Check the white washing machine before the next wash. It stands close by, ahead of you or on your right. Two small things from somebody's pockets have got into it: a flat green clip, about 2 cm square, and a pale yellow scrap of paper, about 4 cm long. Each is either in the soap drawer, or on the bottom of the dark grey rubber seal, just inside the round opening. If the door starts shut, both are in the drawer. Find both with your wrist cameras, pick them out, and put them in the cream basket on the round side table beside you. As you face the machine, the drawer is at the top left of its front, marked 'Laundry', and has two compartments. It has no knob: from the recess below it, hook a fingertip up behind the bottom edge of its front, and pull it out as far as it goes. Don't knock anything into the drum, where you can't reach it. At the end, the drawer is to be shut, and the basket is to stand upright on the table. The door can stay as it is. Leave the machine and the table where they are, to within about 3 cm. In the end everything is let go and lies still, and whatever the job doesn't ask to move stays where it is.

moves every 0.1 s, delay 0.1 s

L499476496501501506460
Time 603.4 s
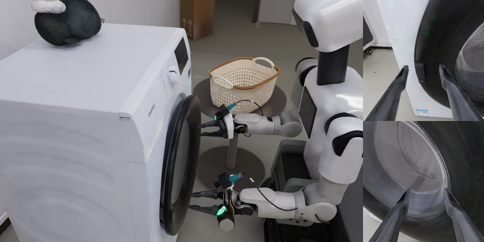C534 R512669478401506486486493599041e597662478 L503671396401507512512504599041e587662387

L498453492502502512460
L494446494502502514473
L490446499503502514493
L486445505503502513500e477495493
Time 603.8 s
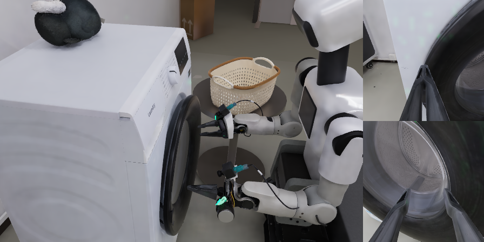C534 R512669478401506486486493599041e597662478 L501653394401491514514503599000e585661385

L483446509503502512500e472493494
L482446513502503511500
L483446514502503511500
L485446514503503511500
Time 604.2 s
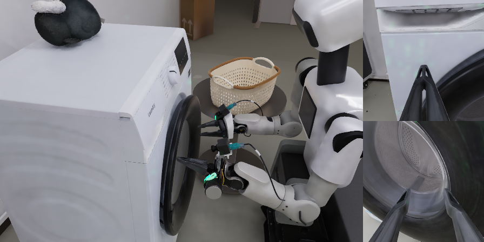C534 R512669478401506486486493599041e597662478 L494631398405474517517502599000e574658384

L486446514504503510500
L492468508502502506500
L498490503
hold
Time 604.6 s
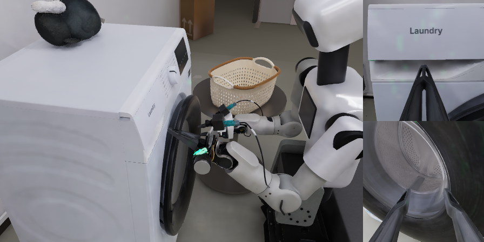C534 R512669478401506486486493599041e597662478 L490615402409463518520500598000e564653387

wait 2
L495501501500500498500
L489503502499500495500
L487503502499500494500
L487502502499500494500
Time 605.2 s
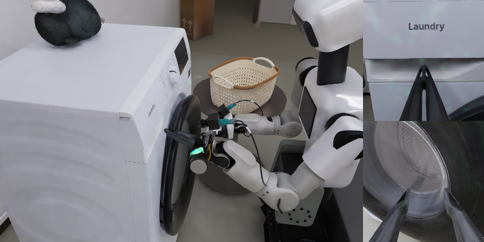C534 R512669478401506486486493599041e597662478 L487616403407468519520500598000e562652387

L487502502499500494500
L488501502499500495500
L493501501499500497500e494494494
L494500502e494495494
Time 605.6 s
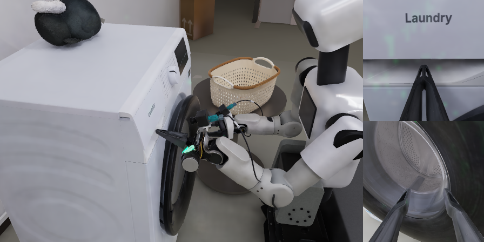C534 R512669478401506486486493599041e597662478 L482617403405476519520500598000e559649388

L492500501
L493499501
L494499501
L494499502
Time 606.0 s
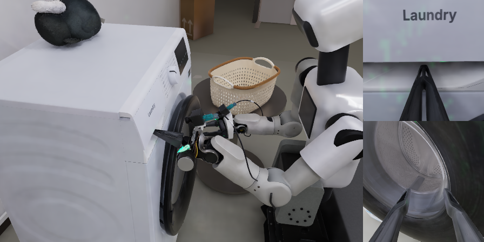C534 R512669478401506486486493599041e597662478 L479617404405476519519500598000e557647386

L494499502
L496500502
L496500502
L495499502
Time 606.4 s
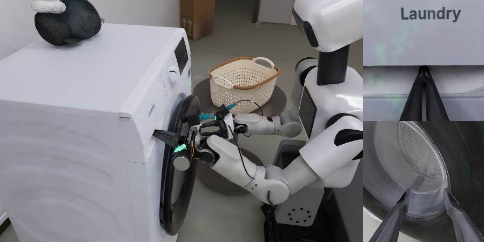C534 R512669478401506486486493599041e597662478 L477617404405476519519500598000e555646387

L496499502
L496499502
L497500502
L496497502501500504500
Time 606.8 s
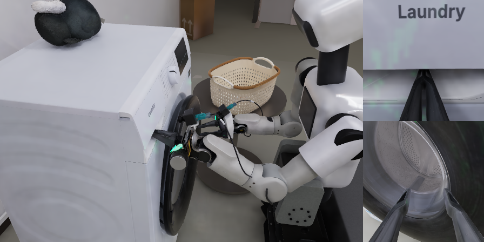C534 R512669478401506486486493599041e597662478 L475617404405476519519500598000e554644388

L494495502502500507500e494493498
L495495502501500507500e495494497
L498495500501500507500
L500495500501500508500
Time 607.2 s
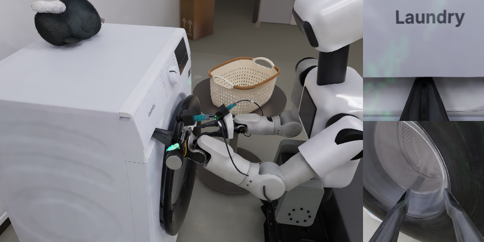C534 R512669478401506486486493599041e597662478 L473615405407467518519500598000e552642387

L500495500501500508500
L500496500501500504500
L500496500
L501496500
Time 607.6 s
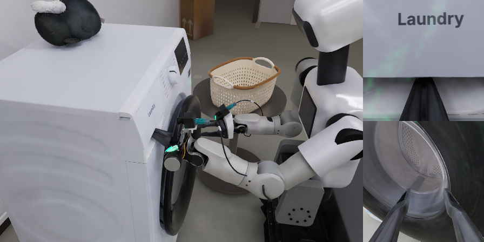C534 R512669478401506486486493599041e597662478 L473615405410461518519501598000e552642388

L501496500
L501496500
L501496500
L501496500
L501497500
L504497500
L507496499
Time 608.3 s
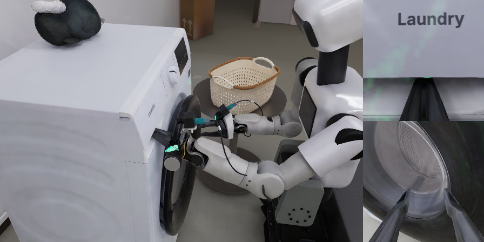C534 R512669478401506486486493599041e597662478 L473615405409462518519500598000e552642388

L510496499
L511497498
L513496498500500504500
L514496498501500505500
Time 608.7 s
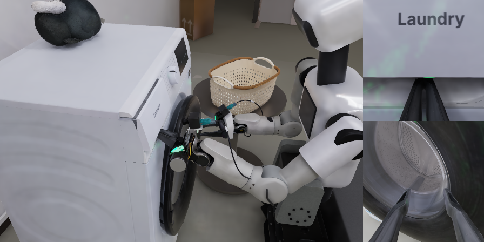C534 R512669478401506486486493599041e597662478 L477615404409461518519500598000e555645387

L510496499501500505500
L511496498500500505500
L514496498500500506500
L513496498501500506500
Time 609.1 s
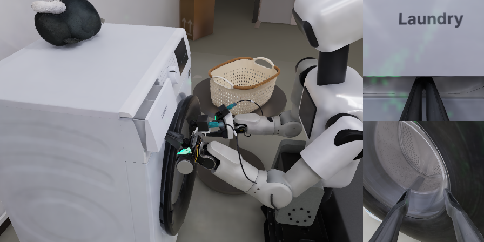C534 R512669478401506486486493599041e597662478 L481615403411457517519500598000e558648385

L513496498501500506500
L514496498501500507500
L512496498500500506500
L513496498500500506500
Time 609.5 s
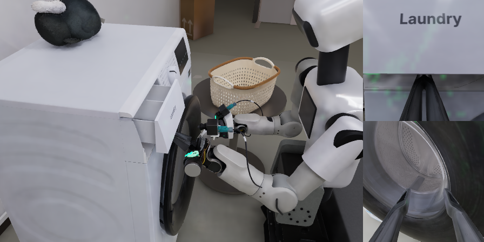C534 R512669478401506486486493599041e597662478 L486614402414451516519500598000e561651385

L515496497501500507500
L513496498501500506500
L513496498500500506500
L515496497500500506500
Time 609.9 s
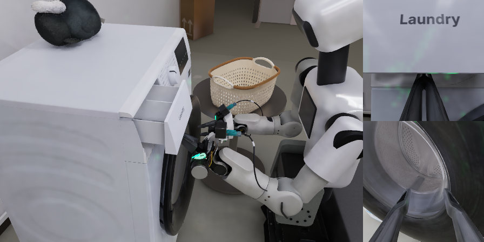C534 R512669478401506486486493599041e597662478 L491614402418445516519500598000e565653384

L513497497501500505500
L513497497501500505500
L515497497500500504500
L512497497500500503500
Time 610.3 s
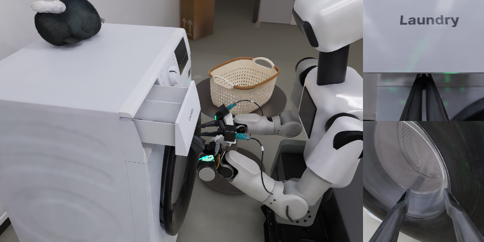C534 R512669478401506486486493599041e597662478 L497614401421440516520500598000e568655383

L511500497500499502500
L513500497500499502500
L511500497
L510501497
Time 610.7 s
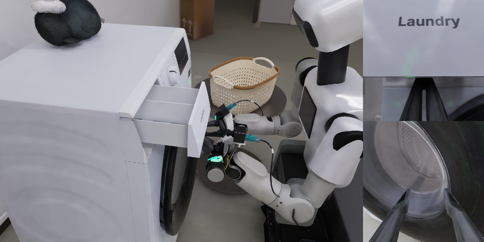C534 R512669478401506486486493599041e597662478 L502613400423438515519500598000e572657381

L511501497
L510501497
L507501498
L506501498
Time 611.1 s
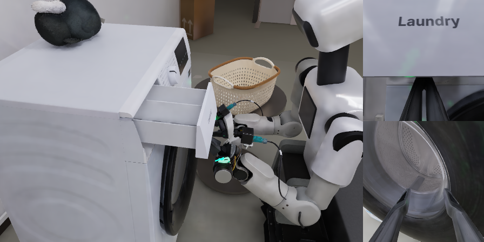C534 R512669478401506486486493599041e597662478 L506613399424437515519500598000e575658380

L507501498
L507501498
L506501498
L505500498
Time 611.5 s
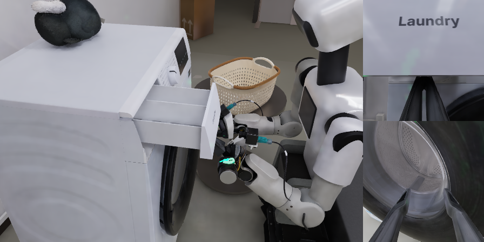C534 R512669478401506486486493599041e597662478 L508613398423438515519500598000e577659380

L505499498
L506498498
L506497498
L500500500500500500500
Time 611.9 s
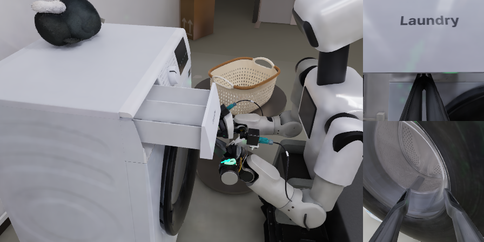C534 R512669478401506486486493599041e597662478 L509614398422439515519500598000e578659379

L500500500
L495499501
L495499501
L498500501
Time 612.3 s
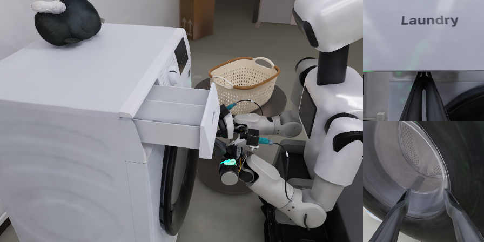C534 R512669478401506486486493599041e597662478 L509614398423438515519500598000e578659380

hold
hold
L499506501499500498536
L499510501499500498536
L504513500500500498526
